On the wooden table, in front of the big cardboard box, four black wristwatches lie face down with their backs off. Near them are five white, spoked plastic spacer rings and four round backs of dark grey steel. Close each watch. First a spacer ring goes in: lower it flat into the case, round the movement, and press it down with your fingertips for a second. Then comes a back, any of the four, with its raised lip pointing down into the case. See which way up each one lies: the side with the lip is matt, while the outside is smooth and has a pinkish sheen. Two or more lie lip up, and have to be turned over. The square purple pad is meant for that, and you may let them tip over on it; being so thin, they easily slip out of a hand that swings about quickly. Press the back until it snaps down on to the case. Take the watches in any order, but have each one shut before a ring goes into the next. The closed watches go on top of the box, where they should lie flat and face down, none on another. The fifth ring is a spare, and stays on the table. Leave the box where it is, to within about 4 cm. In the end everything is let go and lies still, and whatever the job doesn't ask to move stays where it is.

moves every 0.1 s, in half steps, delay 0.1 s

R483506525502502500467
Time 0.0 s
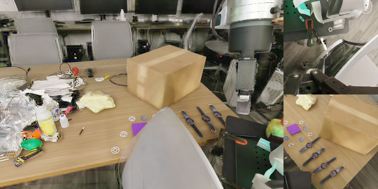C534 R553560322503593462449469420082e666473328

R466514547504502499467
R452520572506502501470
R457518566506502499478
R454520571505502497487
R449522576506502499495
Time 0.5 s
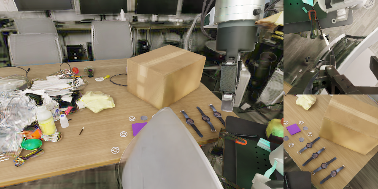C534 R548562330501593464447470420050e660470329

R444522584508502498500
R456518571
R454520571505500497500
R451522576506500499500
R446524583508500498500
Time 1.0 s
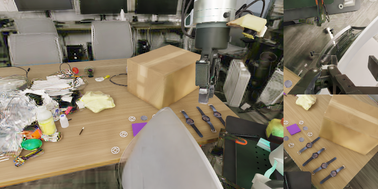C534 R539565341501595468446473420048e648466332

R458520570506500499500
R456522571506500499500
R453524576508500498500
R446528583508502498500
R457524568506500499500
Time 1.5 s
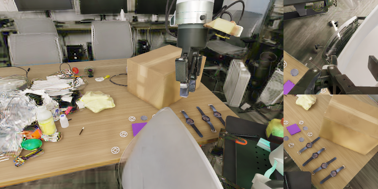C534 R531568353501596471444476420048e636463336

R455530569506500499500
R454536573508500498500
R450540580508502498500
R460534565506500499500
R459538566506500499500
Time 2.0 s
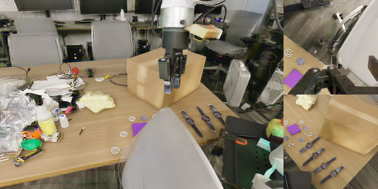C534 R522573365500597475443479421048e624463340

R455544569508500498500
R450548574508500498500
R461542561506500499500
R460548563505500497500
R459554566508500498500
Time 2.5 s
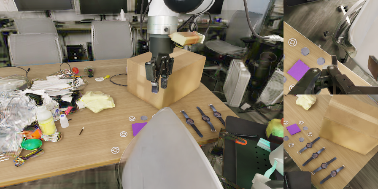C534 R514580375500598478441482421048e612464346

R454560571508500498500
R464550556508500498500
R464556556508500498500
R462560557508500498500
R458568562508502498500
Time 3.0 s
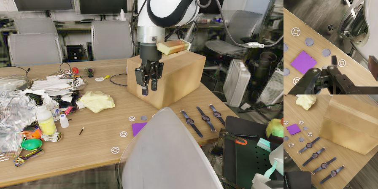C534 R507589384500598482440485421048e601467351

R467558551506502499500
R467564551507502496500
R465568552508502498500
R462576555508502498500
R470562546508504498500
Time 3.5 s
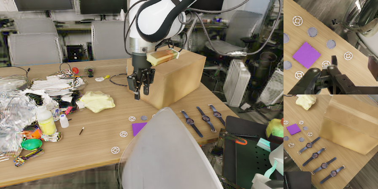C534 R500600392499599485439488421048e591473357

R470568546507504496500
R468572547508504498500
R465580550510504498500
R471566542508504498500
R472570544507504496500
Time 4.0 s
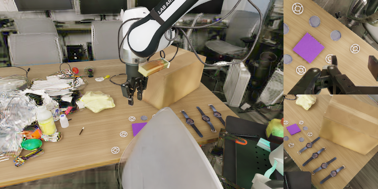C534 R494610399499599488438490422048e582479361

R468574547508504498500
R463580550510504498500
R471568542508504498500
R471572542509504496500
R468574545510504498500
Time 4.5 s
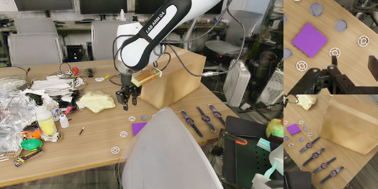C534 R488624406499600492437493423048e572489366

R464578548510504498500
R471568540508504498500
R474564537507504496500
R478556534507504496500
R479550532508504498500
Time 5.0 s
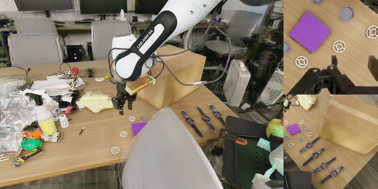C534 R483635412499600495435496424048e565499369

R484544527508502498500
R487538524508502498500
R490532519507502496500
R494528516505502497500
R496526516505502497500
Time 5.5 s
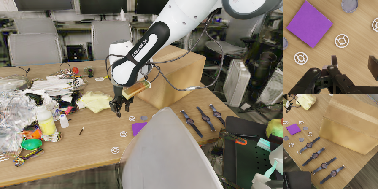C534 R479641416499600497435497424048e562506371

R498526515505502497500
R499526515505502497500
R501522512505502497500
R502516510505500497500
R504512507
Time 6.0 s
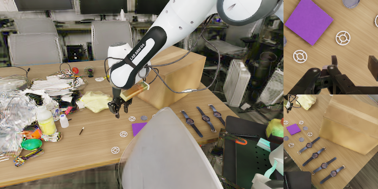C534 R478644418499600498434497425048e560509371

R505510505
R507508504
R509508504
R509508502
R506506501
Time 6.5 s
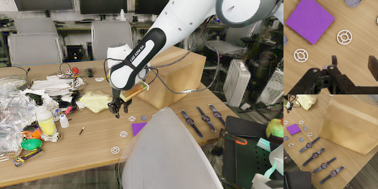C534 R478645418499600499434499425048e560510371

R504504499
hold
hold
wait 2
R501528498500500500505
R502558493500500500505
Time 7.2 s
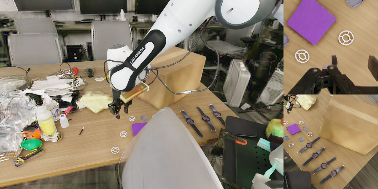C534 R478646418500600500434500425048e559511371

R502566493500500500505
R500580492
R496580493
R490574494
R489552497
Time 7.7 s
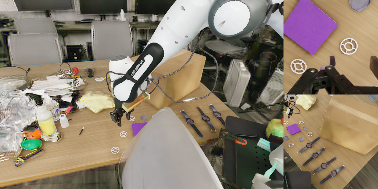C534 R480658417501600501434501425053e557517371

R487542497
R487536497
R487532497
R489532497
R489528497
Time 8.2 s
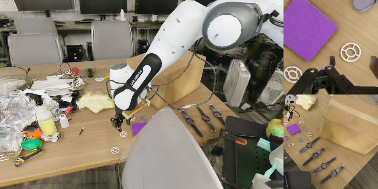C534 R480665417501600501435502424053e555523372

R489526497
R488524495
R488524495
R488522495
R488516495
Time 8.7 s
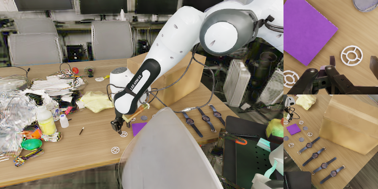C534 R480670417501600501435502424053e554526372

R490510494
R491506496
R491504496
R491504496
R491504496
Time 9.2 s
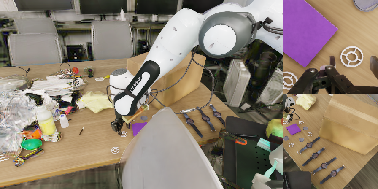C534 R480671417501600502435502424053e554527372

R493504496
R495504495
R497502497
hold
hold
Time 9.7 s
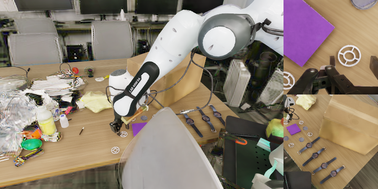C534 R478672416500600501434501424053e553528372

hold
R504498499
R503498497
R503498497
R503498497
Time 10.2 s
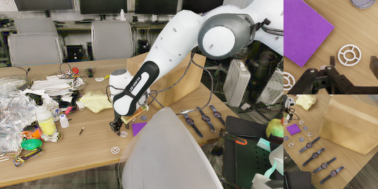C534 R478672416500600501434500425053e554528373

R503498497
R504498499
hold
hold
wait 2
R502508500
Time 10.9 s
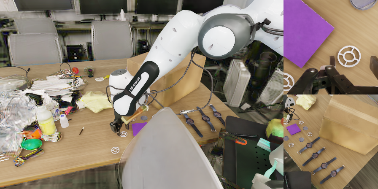C534 R479672416500600500434500425053e554529373

R504516499
R504522499
R504528499
R502530500
R498530500
R493528504
R491528504
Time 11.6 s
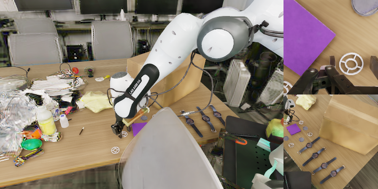C534 R481675415502600499434501425053e553530373

R489522505
R489516507
R489514507
R489514507
R489514505
R491514504
R491514504
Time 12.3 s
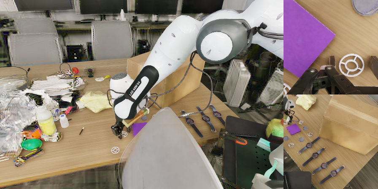C534 R480676415502600499434501425053e553531373

R493514504
R493514504
R493514504
R493514504
R493514504
R493514504
R493508504501502504460
R493500504501502504460
R493500504501500504460
R491498496501500504460
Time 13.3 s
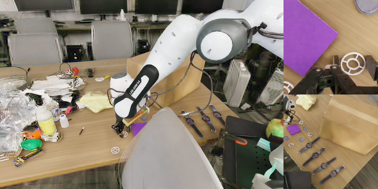C534 R481675416502600499434501425039e553531373

R489498490501500504464
R492498492501500504464
R494486493500500502464
R497472495
R503448497
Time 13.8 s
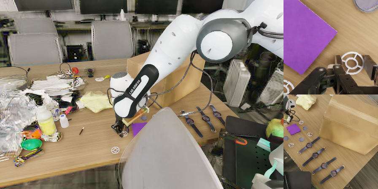C534 R480675416501600499434500425036e554531373

R510424500
R543424506
R577432512500502498490
R605446517500504498490
R619460522
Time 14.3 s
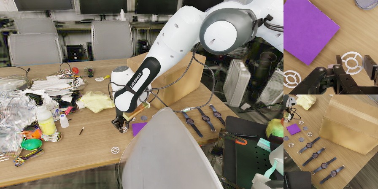C534 R480669418500600500434499425036e555526374

R624470519501506498490
R624472517501506498490
R597472507
R592470506500504500490
R593468508
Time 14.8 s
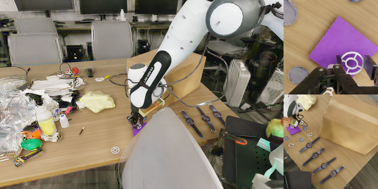C534 R498669424500600500431500428036e560518378

R602470514500504500490
R587470510
R589470509500504500490
R591468510500504502490
R599470511500506502490
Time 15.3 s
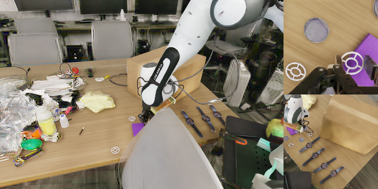C534 R514669429501600500429500429036e565513382

R584470506
R584470508
R586470508500504500490
R593470510
R578470506
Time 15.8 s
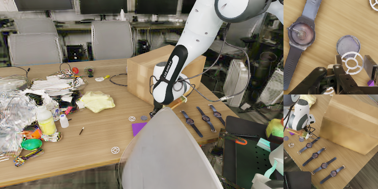C534 R529669434501600500427500432036e570510386

R580470507500504502490
R582470509
R591470510500506502490
R573470505
R576470506
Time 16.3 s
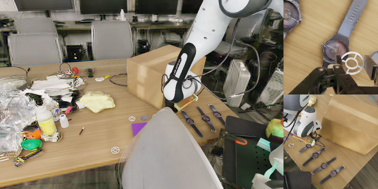C534 R544669439501600500425501434036e575508391

R578470508499504502490
R582470509
R572470507501504504490
R563470505
R553470499501502504490
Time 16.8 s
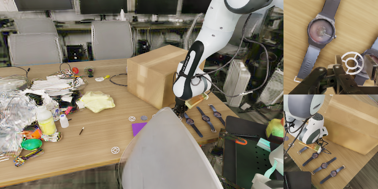C534 R558670443501600500423501436036e582506396

R545470497
R538470497500502502490
R532470496
R528470495
R523472494
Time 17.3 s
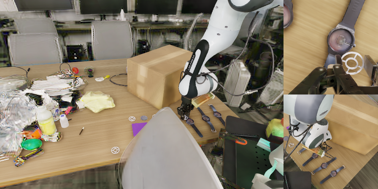C534 R566670445501600500422500437036e586506399

R523472494
R521472495
R521472495
R517470492500500502490
R512470491
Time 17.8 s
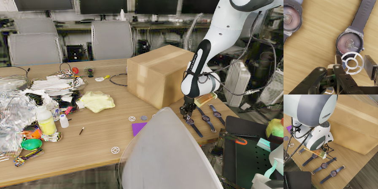C534 R570670446501600499422500438036e588506400

R508470490
R503470489
R503472487
R503472487
R503474489
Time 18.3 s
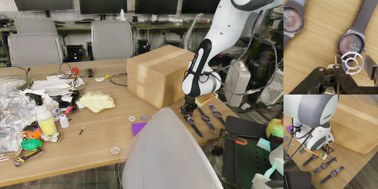C534 R570669446501600499422500438036e589505400

R504480493
R503488497
R502496500
hold
R499506502
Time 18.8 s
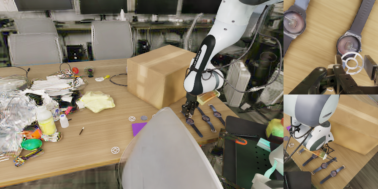C534 R571665445500600500422500437036e591501398

R499506502
R499506502
R499506502
R499506504
R499506504
R499506502
R499506504
R505516497
R510524491
R514528488
R513526486
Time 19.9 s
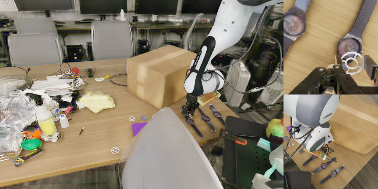C534 R572667444500600500422500437036e590502399

R513522486
R510516489
R508514490
R504514491
R502510493
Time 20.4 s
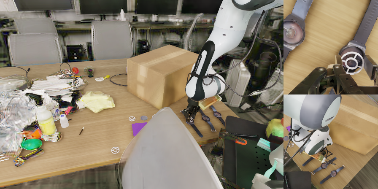C534 R574671442500600500422500438036e590505401

R502508491
R504506491
R502504493
R503502495
R503500495
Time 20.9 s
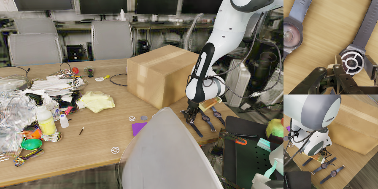C534 R574673441500600500422500438036e590507401

R503498497
R503498497
R503498497
R503498495
R503498495
R503498497
R501498498
R501498498
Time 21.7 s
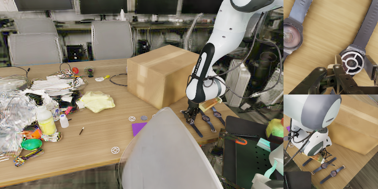C534 R574673441500600500422500438036e590507401

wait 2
R501498498500500500514
R501498498500500500509
R501494498500500500509
R500488500
R497476505
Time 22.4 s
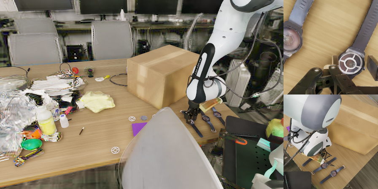C534 R575673440500600500422500438045e590506401

R498464507
R494468508500500500460
R492474508500500500460
R493486506498500500463
R497494503498500499472
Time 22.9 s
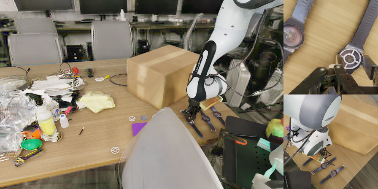C534 R574670441500600501422500438029e591504400

R495506505498500499480
R496514507498500499488
R494514508
R494522508
R494526510
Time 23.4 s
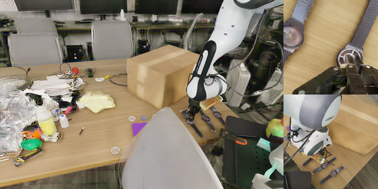C534 R574670441500600500422500438005e591505400

R492524510
R491526513
R491526515
R491526515
R491526515
